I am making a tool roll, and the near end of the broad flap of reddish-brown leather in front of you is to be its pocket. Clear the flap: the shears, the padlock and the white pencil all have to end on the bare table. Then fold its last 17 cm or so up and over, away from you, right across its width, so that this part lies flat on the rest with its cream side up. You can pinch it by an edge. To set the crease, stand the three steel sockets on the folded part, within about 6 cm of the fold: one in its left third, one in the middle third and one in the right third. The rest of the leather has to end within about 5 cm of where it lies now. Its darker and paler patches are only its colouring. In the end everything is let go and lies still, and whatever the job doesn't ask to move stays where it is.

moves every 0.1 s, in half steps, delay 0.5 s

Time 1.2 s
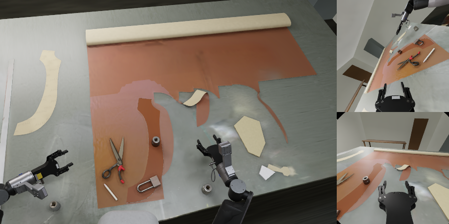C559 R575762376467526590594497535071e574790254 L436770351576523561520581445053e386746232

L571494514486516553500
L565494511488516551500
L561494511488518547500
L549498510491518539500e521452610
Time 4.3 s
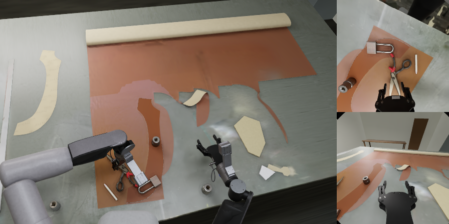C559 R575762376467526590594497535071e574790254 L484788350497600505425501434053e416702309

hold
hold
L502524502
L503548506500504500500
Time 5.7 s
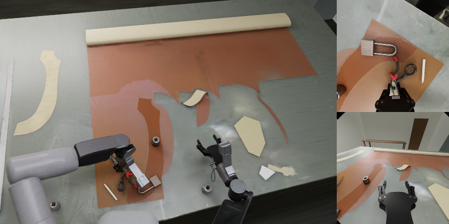C559 R575762376467526590594497535071e574790254 L485798351497600504425500434023e420701311

L504458504e505460490
L504484504e508472495
L496498504
hold
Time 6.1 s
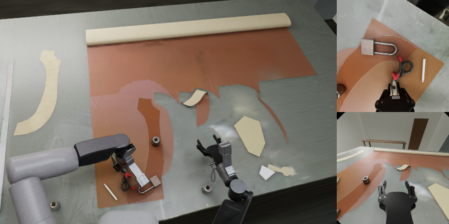C559 R575762376467526590594497535071e574790254 L484797350496600503425499433023e420700311

hold
hold
L470474504500506500490
L437452505500510500490
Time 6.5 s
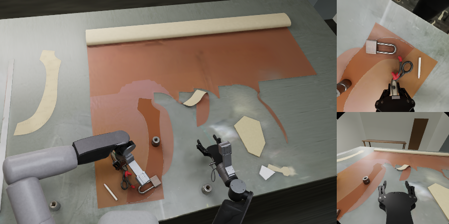C559 R575762376467526590594497535071e574790254 L484792351497600503426500433023e420695309

L395462511502512500490
L371486511502516500490e427480438
L359500509500516500490e429488436
L361498511500516500490
L377508508500512500490
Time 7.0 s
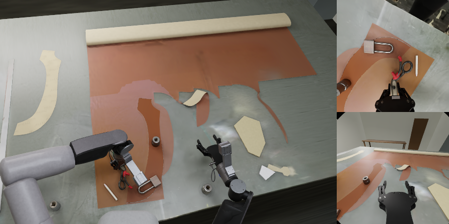C559 R575762376467526590594497535071e574790254 L479787351497600503422500437023e416694306

L393520509500510500490
L427540504500506500490
L454554502500502500490
L478554496
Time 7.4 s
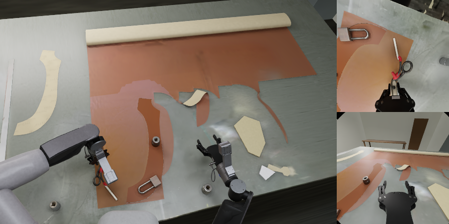C559 R575762376467526590594497535071e574790254 L452785353497600504414500449023e403692295

L488544497
L496524498e494522502
L498510498e494516500
hold
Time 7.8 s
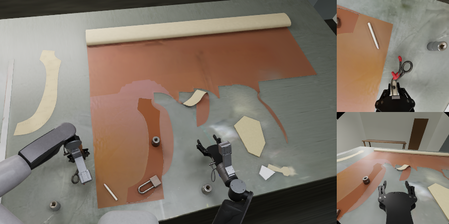C559 R575762376467526590594497535071e574790254 L436792355497600505411500455023e396696289

hold
hold
hold
R477506484495484486500 L500500500500500500522
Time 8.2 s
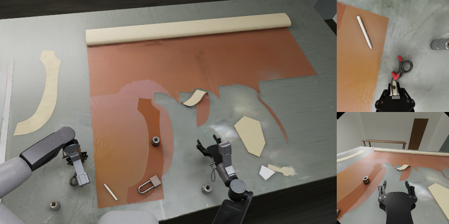C559 R575762376467526590594497535071e574790254 L435798354497600505411500455023e395699290

R454514468488468471500 L500500500500500500522
R439522455485456461500 L500464500500502500519
R432524448483452457500 L498430498
R426526444482452454500 L494400500508514501500
R421528439482452454500e624414526 L488392495512526503500
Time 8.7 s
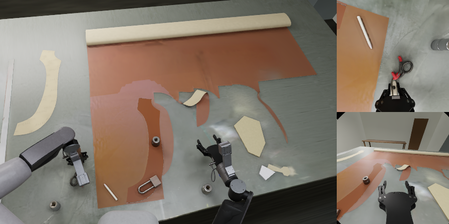C559 R573762375463528589592495539071e579788254 L435798354497600505411500454025e395699289

R417526439484450455500e621398544 L486406495512526503500
R419530435482450450500 L488424495510520503500
R425524440485452457500 L492460495504510500500
R430516448489456463500 L500486500e507474493
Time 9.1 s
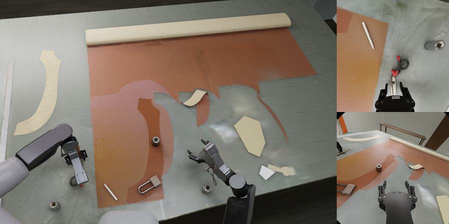C559 R559767365448551569570478568071e598779256 L434786353497600505409500458044e393696286

R441514457490462469500e531410589 Le510474499
R449508466494466471500e515422588 L496498500
R462510473494470471500
R460506475494470475500
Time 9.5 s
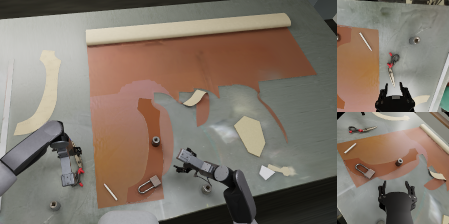C559 R542773352448575542533472590071e617761267 L432771352497599512404500472044e391692279

R463508481496472480500
R469510483496472480500
R475516486494470477500
R479518490494470475500
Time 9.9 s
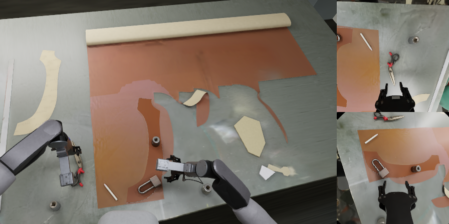C559 R531778342457587523504476597071e620747283 L432771352497599512404500472044e392690278

R485524493492468473500 Le504488498
R488528495492466471500 Le504490498
R494526502494470471500
R498524504494472475500
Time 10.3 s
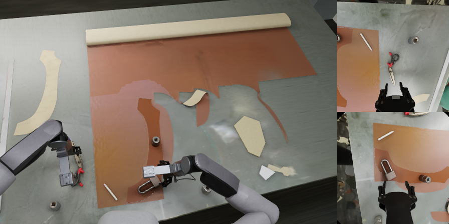C559 R524781337467594510480483597071e615737298 L432771352497599512404500472044e392689278

R500512504497484486500
R502502506500496494500
hold
hold
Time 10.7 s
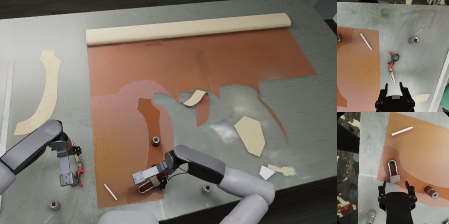C559 R522788335485599497456496590071e608725309 L432771352497599512404500472044e392688278

hold
hold
R500522500500494500500
R502546500500488500500
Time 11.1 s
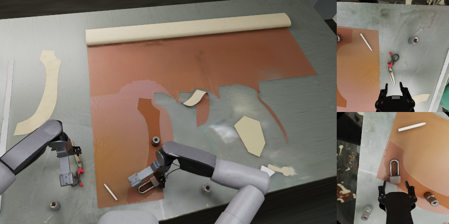C559 R521789336492600495450500587071e603719314 L432771352497599512404500472044e392688278

R502546498498494500490
R502532496498500500490e496484504
R500514500500500500466e496476504
R504502504502498498471
R500498502502500500482
R500500502502500500487
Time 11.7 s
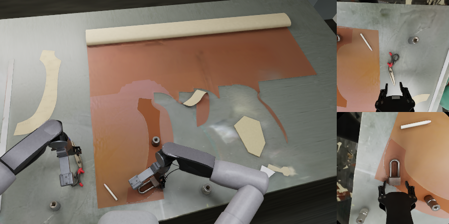C559 R522795336492600495446500584068e603719314 L432771352497599512404500472044e392688278

R500500502502500500487
R500500502502500500487
hold
hold
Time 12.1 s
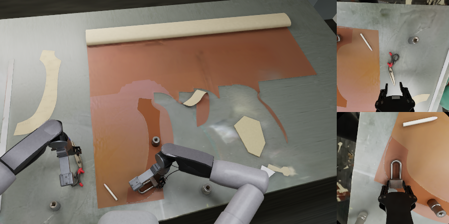C559 R522797335492599494446501584047e602718315 L432771352497599512404500472044e392688278

R500474502
R500450502
R498460502
R496482502e498480500
R498496498e498486500
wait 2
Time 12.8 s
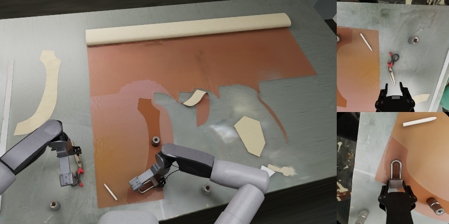C559 R522793335492600495446500584047e603716314 L432771352497599512404500472044e392688278

hold
R529478508498492500490
R559460517498486500490
R597470540502482500490
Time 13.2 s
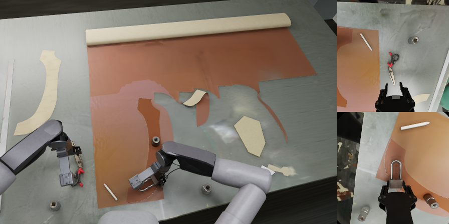C559 R522791336492600495446499584047e604713313 L432771352497599512404500472044e392688278

R619490544502476500490e557464438
R617506542502482500490
R601510536502484500490
R568532522500490500490
R543550514500496498490e505494492
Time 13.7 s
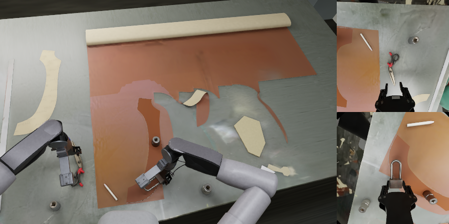C559 R532786338492599493436500577047e609711309 L432771352497599512404500472044e392688278

R520550504e496488504
R514538501
R504518502
R502508500
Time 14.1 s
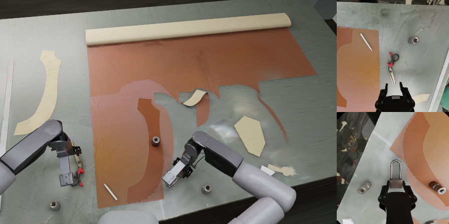C559 R552789346493600494426499568047e616708300 L432771352497599512404500472044e392688278

hold
hold
hold
hold
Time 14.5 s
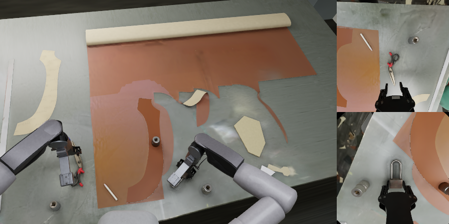C559 R554797346494600493426500567047e616707300 L432771352497599512404500472044e392688278

R500502498498500500519 L534508477492490495481
R500502498498500500519 L566516453485478491481
R498462504500502500515 L588522435479476490487
R493424509500506500500e495458494 L598526428479474490500
R466406545504520502500e471442516 L603528424479474490500
R450412570504530498500 L605526422479476488500
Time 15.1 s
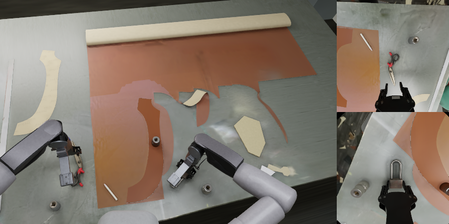C559 R554797346494600493426500567050e616707300 L434772350499600509405502468038e393688279

R431440587502538498500 L594538429477476488500e513518533
R416464593502542500500 L586552435477474488500e511530539
R412480595502538500500e398474566 L556562454479476488500
R412482593500534500500e389478561 L528564472483482491500
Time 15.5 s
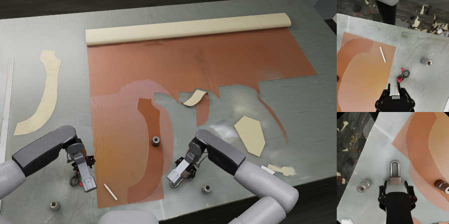C559 R551786348492599492431500572065e612702302 L454776336507600495414503449025e397686284

R420498590500534498500 L507542489490488495500
R423514582500536498500 L501516492
R446540550500534500500
R468556523500530500500
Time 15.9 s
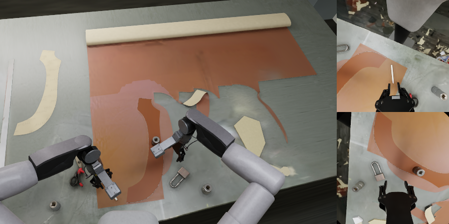C559 R535777366490599495454500589065e597696313 L471785324518597482425502434025e399689289

R492540505498516500500e483510509
R494514500e490498501
R502498504
R502496502
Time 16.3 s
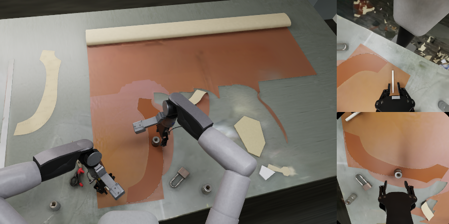C559 R521778382490599499479499598065e580696322 L472791323521596479429501430025e399692292

hold
hold
hold
hold
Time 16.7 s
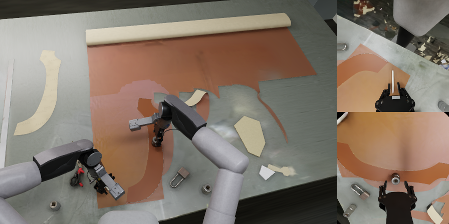C559 R520784383490599498486500599065e576699324 L472791323521596479429500430025e399692292

hold
L504502498500502500500
L506506497
L508508497500504500500
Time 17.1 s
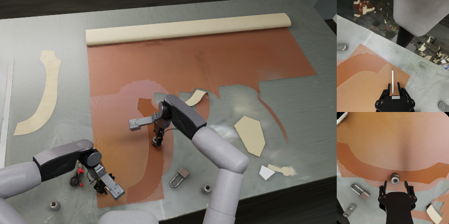C559 R520783383490599499486500599065e576699324 L473791323521596479429501430025e400693292

L508508495500506502500
L508506495
L508506497500504500500
L504508498e498514506
L502512498
L500512498
L500508500
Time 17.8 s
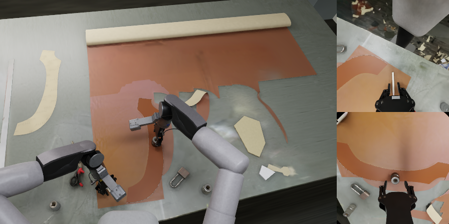C559 R520783383490599499486500599065e577699324 L474792322520596479427500432025e401693293

L500510500
L500512500
L498514498
L498512498
